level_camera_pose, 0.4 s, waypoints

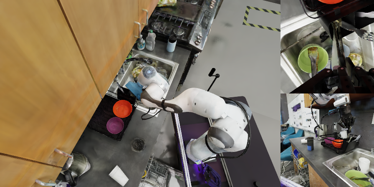R -4 1087 605, -14 95 26, -69 -29 66, 8. Camera 1445, 0 89 46, 100 0 0
R499772401486595526431471566008

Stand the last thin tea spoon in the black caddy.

R499774400485595526432471567025
